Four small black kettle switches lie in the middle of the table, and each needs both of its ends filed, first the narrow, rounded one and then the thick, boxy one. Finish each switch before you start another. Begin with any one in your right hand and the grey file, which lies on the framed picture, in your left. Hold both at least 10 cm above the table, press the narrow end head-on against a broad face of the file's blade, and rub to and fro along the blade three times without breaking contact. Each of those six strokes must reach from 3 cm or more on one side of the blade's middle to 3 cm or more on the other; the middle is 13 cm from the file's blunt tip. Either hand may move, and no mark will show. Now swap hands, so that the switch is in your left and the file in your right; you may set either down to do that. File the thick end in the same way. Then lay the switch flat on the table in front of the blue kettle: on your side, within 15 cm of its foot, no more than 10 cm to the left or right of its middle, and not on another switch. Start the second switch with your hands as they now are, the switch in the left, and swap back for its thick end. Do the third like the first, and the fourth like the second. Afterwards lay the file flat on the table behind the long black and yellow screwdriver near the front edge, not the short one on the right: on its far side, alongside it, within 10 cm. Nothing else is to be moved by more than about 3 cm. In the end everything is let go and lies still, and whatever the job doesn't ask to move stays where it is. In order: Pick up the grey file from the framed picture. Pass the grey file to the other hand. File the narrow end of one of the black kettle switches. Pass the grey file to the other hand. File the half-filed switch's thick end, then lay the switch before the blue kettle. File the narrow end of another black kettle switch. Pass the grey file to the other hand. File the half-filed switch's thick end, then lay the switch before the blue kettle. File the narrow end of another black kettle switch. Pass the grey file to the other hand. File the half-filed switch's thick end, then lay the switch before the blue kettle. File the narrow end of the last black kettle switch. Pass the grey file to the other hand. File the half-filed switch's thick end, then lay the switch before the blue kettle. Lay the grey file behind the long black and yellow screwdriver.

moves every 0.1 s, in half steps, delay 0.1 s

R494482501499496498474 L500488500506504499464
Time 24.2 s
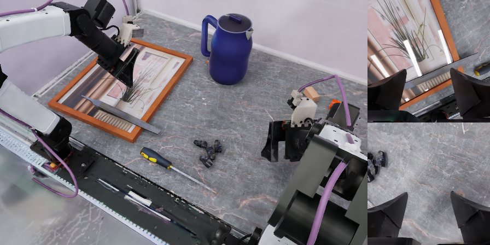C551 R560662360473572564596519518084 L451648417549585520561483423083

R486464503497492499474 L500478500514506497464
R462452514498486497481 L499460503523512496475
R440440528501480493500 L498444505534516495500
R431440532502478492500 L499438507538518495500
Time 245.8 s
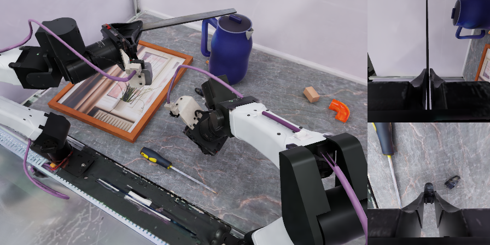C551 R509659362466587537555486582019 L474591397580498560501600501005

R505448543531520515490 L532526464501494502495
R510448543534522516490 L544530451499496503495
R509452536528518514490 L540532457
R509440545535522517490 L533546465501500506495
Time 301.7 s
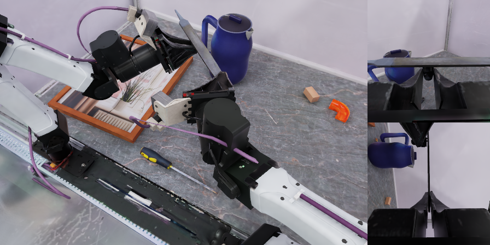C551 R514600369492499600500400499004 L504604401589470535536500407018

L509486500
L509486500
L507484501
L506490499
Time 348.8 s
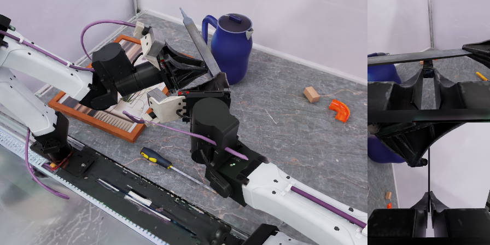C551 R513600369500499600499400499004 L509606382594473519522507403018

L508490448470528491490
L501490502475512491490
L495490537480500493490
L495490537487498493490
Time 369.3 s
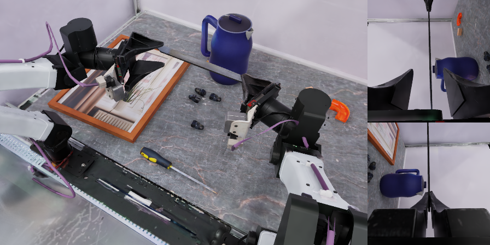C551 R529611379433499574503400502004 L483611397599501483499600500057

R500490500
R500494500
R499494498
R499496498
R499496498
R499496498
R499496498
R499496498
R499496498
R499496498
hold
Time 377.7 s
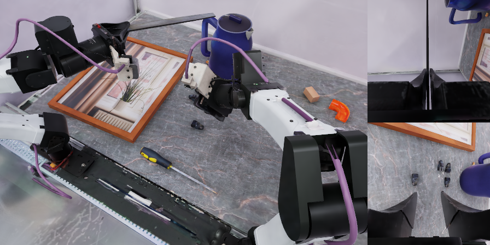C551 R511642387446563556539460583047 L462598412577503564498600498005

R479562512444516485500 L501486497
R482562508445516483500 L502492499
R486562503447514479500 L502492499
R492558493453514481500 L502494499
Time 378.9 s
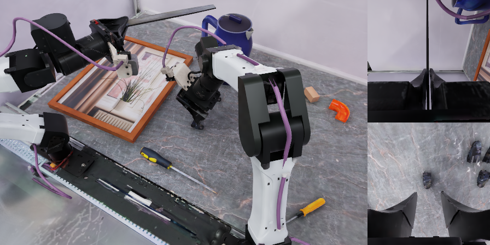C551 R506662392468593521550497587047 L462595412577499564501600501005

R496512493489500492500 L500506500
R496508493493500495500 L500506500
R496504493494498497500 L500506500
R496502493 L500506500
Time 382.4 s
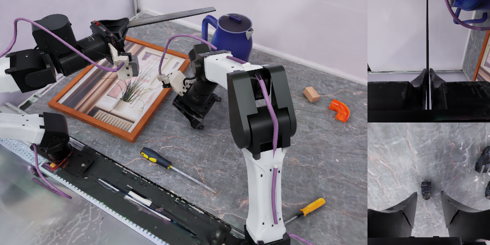C551 R505670393472594517550500587047 L462596412577500564500600500005

R499520489
R499520489
R499516489
R497510495
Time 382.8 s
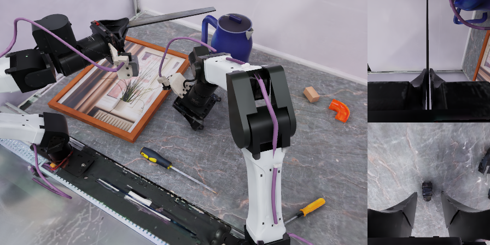C551 R505672393472595516549500587047 L462596412577500564500600500005

R499504498
hold
hold
hold
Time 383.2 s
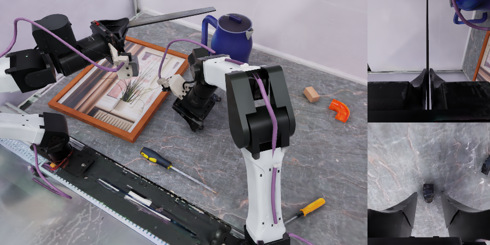C551 R504673392472595516550501587047 L462596412577500564500600500005

R501500497500500500460
R502500499500500500460
R502500499500500500464
R500498500500500500482
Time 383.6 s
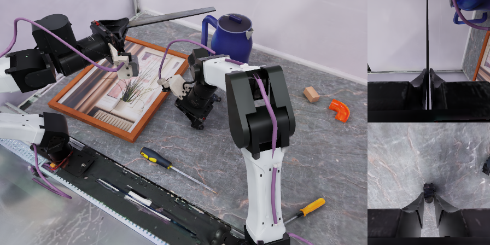C551 R504673392472595515550501587018 L462596412577500564500600500005

R500498500500500500482
R500498500500500500482
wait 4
R500478504505500502490
R498456508513500502490
R500428512522502506490
R500398516532504508490
R499392519534506508490
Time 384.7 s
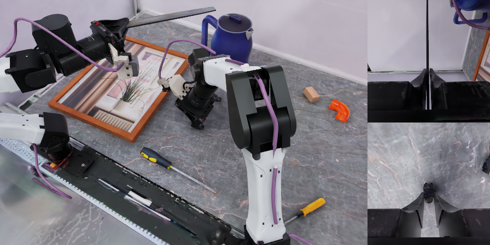C551 R505672392472594517550500587019 L462596412577500564500600501005

R505390522543514512490
R512404518547522515490
R520418512548528517490
R521410521553532521490
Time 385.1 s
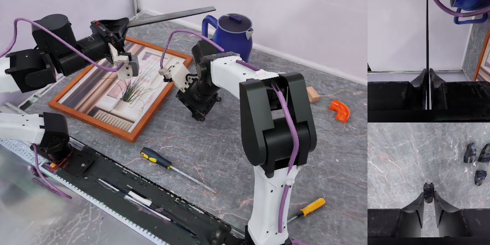C551 R505660391469589532555489583019 L462596412577500564500600501005

R521402534559532524490
R523398538562534525490
R526396538561534528490 L514500483500502500495
R526396538562534530490 L526500469
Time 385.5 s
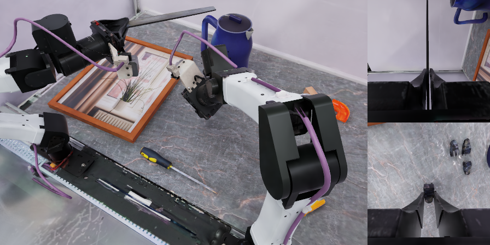C551 R508653389468578553566479572019 L462596412577500564500600501005

R523400538558530530490 L547498449500506500495
R522404536554528527490 L552496441
R519406535550524525490 L549492443500498500495
R516420532540518519490 L524484469500492496495
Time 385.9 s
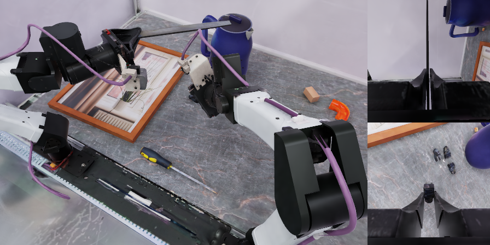C551 R510645390468562571577474558019 L472598402582502557497600500005

R519422526540518519490 L520476470501490493495
R520422523541518521490 L523472467501492490495
R524420519542518522490 L538476454500494491495
R521422521537516518490 L532480459501498493495
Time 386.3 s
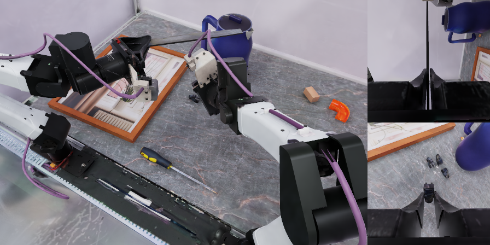C551 R511641391468551580583474550019 L478598394582502557497600501005

R522410522545518523490 L527500467499496494495
R524402519550520527490 L521514472499496494495
R529394516557522533490 L518518479
R534382516562522537490 L512524484
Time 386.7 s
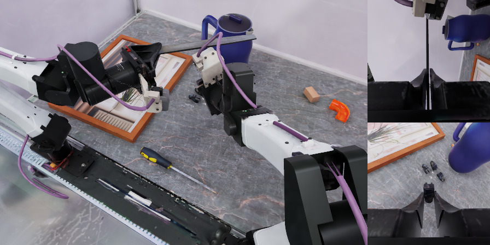C551 R513637391470539587588476541019 L484599388583500556500600501005

R532374517567522538490 L499520498
R531372515568520540490 L493518504
R529372511565518539490 L494520501503496505495
R528372510564516538490 L496524500502498508495
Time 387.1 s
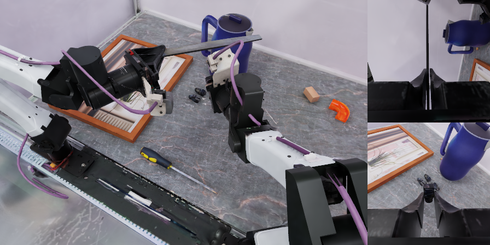C551 R516629392474516595594483529019 L486598386583497555503600500005

R526382506557514533490 L496526500503498510495
R523394504550512527490 L497528499503500510495
R520412503543510524490 L497526499503500510495
R520428503537508521490 L499516498502500508495
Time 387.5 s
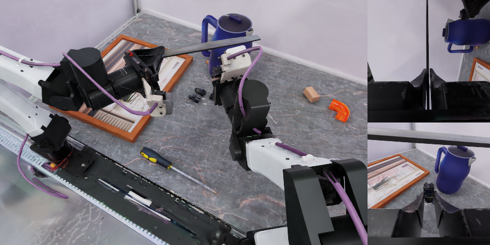C551 R517619393477493597597492522019 L485600387583498556502600501005

R519440501531508519490 L499506498
R518442499530508518490
R520442498529508516490
R517446497527508515490
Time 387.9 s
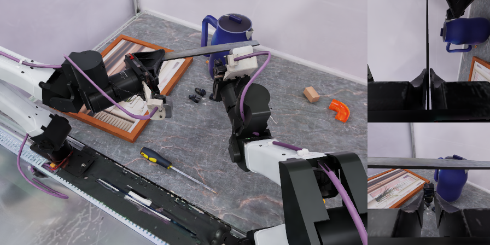C551 R518614394480482596598497520019 L485601386583499556500600501005

R517456497522506511490
R514464497517506506490
R514470497515504506490 L498494501
R514474497511504503490 L498494501
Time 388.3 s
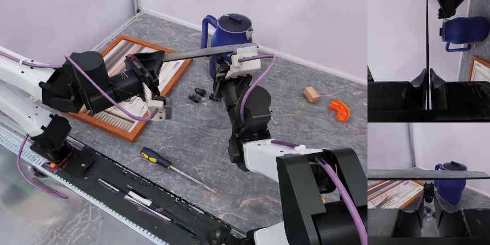C551 R518611394482476595598499519019 L485602386583500556498600502005

R512478498509504504490 L498494501
R512482498508504502490 L498492501
R510486497505504502490 L500494500
R506492499 L500494500
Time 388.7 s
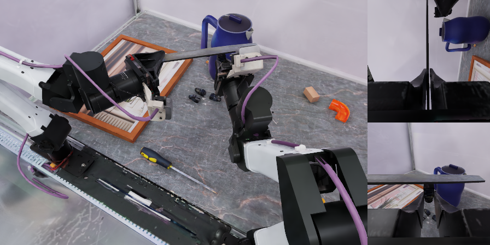C551 R519609394483472595598500518019 L485602386583501556498600502005

R502496499 L500494500
L500494500
L500494500
L500494500
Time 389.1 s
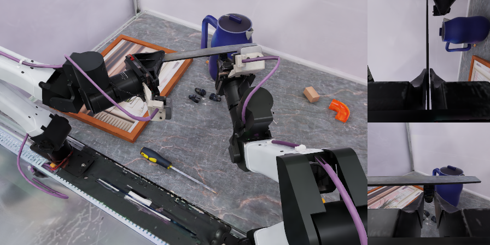C551 R520608394484472595599501517019 L485602386583500556498600502005

L500494500
L500494500
L500494500
L500494500
L500494500
L500494500
L500494500
L500494500
hold
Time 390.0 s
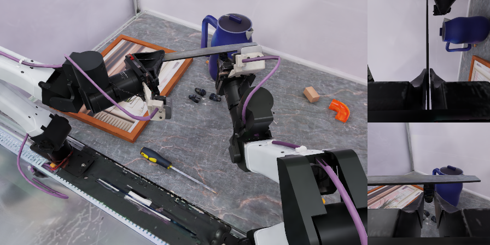C551 R520608393484472595599501516019 L485602386583500556499600502005

hold
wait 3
R502490499
R502484499
R501472497
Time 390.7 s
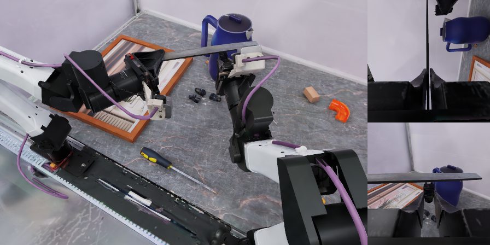C551 R520608393484472595599501516019 L485601386583500556499600501005

R501460497
R500462500
R499468503
R500484504
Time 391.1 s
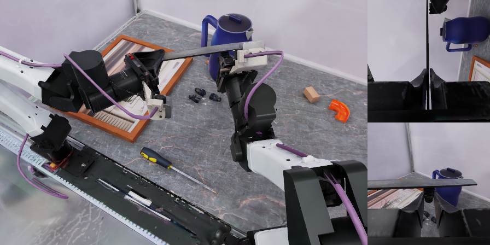C551 R520604392484472595599500516019 L485601386583500556499600501005

R499492507
R498490505
R500486504
R500486504
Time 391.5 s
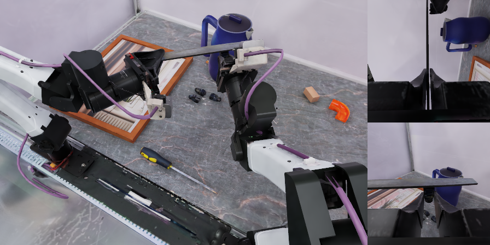C551 R520605392484473595599500516019 L485601386583500556500600501005

R500486504
R499492503
R501494502
L500504500
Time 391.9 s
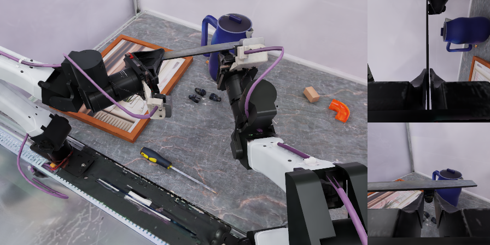C551 R520603393484472595599500516019 L485601386583499556500600501005

L500504500
L500504500
L502506499
L502506499
L502506499
L502506499
L502506499
L500506500
L500506500
L500506500
L500506500
L500506500
L500506500
L500506500
L500506500
L500504500
R500496500 L500504500
R500494500 L500504500
R500494500 L500506500
R500494500 L500504500
R500494500 L500504500
R500494500 L500504500
R500492500 L500504500
R500494500 L500504500
R499494498 L500504500
R499494498 L500504500
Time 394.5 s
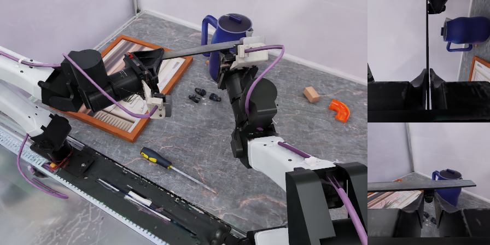C551 R520603393484473595599500516019 L485601387583499556500600501005

R499494498 L500504500
R499494498 L500504500
R499494498 L500504500
R499494498 L500504500
R499494498 L500504500
R499494498 L502504499
R499496498 L502504499
R499496498 L502504499
R499496498 L502504499
R499496498 L502504499
R499496498 L502504499
R499496498 L502504499
R499496498 L502504499
R499496498 L502504499
R499496498 L500504500
R499496498 L500504500
R499496498 L500504500
R501496497 L502504499
R502496499
R502498499504502495490
R501500497504502491490
R477500492506498485490 L501504502
R457502488506492485490
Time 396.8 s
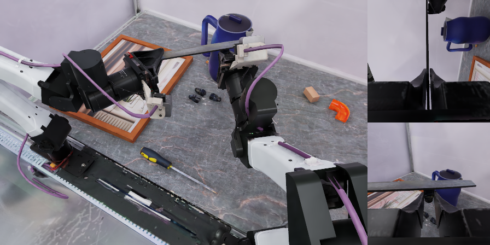C551 R520603393484473595599499516019 L485601387583499556500600501005

R428500481505484488490
R403502474504474491490
R410502474503474494490
R409500468504470495490
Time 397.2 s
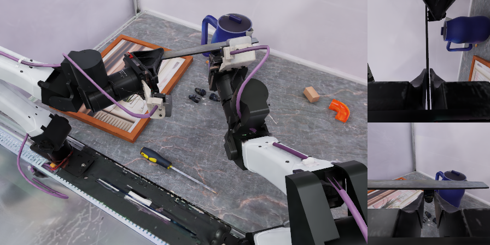C551 R513603392480473594598495520019 L485601387582499557500600501005

R404500464505468497490 L503502498
R410500465503468498490 L503502496
R408498462501466506490 L503502496
R411498460499464514490
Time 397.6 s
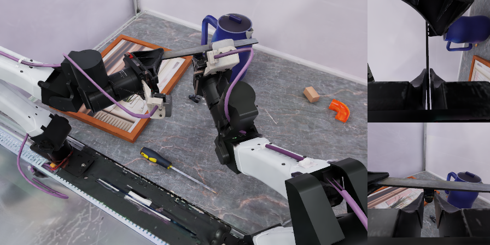C551 R503603389471474592596495528019 L485601387582499557500600501005

R435496470496468523490
R462496480495474528490
R507496496498490522490
R537494509500500516490
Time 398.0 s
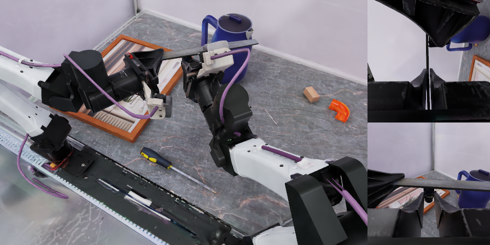C551 R497604387467474591594504535019 L485601387582500557499600502005

R540494510503502510490
R564494517504514507490
R586492523504522507490
R585492521506524506490
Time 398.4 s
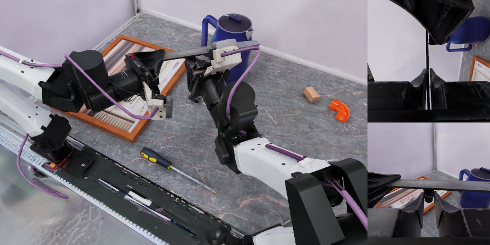C551 R501604388466475591593507537019 L485601386583500556499600502005

R596492520506528506490 L496498505
R597492519505530504490 L494498506
R591492516505530504490 L494498506
R595494514507532496490 L493500504
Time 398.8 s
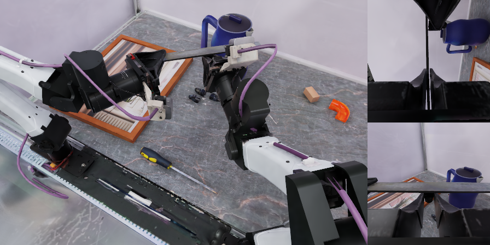C551 R512604391475474593596507528019 L486601386584500554499600502005

R594492512508534489490 L493500504
R573494508510530481490 L492498507
R546494504511526474490 L492500507
R494494494509510479490 L492500507
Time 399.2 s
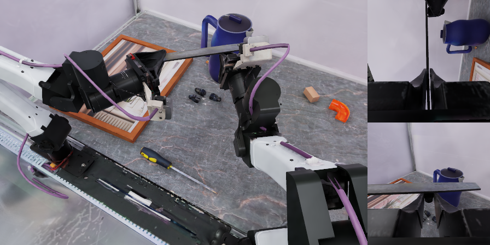C551 R521604393483474595598501518019 L486601386584500554499600502005

R460496490507498484490 L494500506
R459496488507496492490 L494500506
R435496481506486494490 L494500506
R418498477504478495490
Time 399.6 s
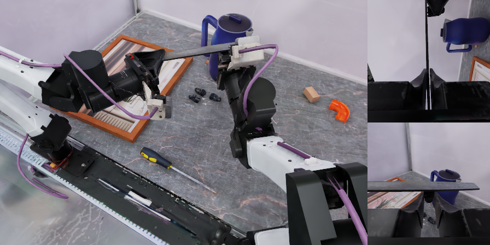C551 R519603393484473595599495516019 L485601386583499556500600502005

R418500477504476495490
R411500472505472497490 L504500495
R406498467505470497490 L508502493
R411498467505470497490 L508502493
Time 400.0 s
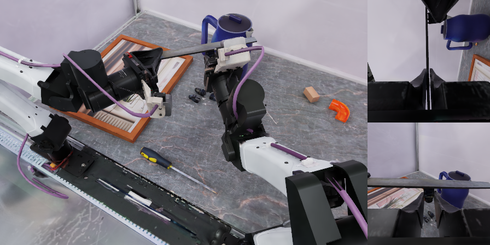C551 R510603391477473593597494522019 L484601387581499558500600501005

R405500461502466503490 L508502493
R404498459500464512490 L508502493
R423498465497466520490 L508502493
R444498474494470526490 L508502493
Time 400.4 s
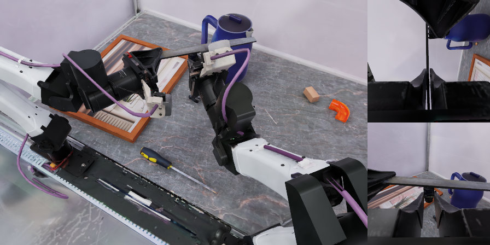C551 R499603388468474591595497532019 L484601387581499558500600501005

R495498491495486523490 L508502493
R528496505499496519490 L508500493
R529496507501498513490 L508500493
R553496514502508508490 L507500496
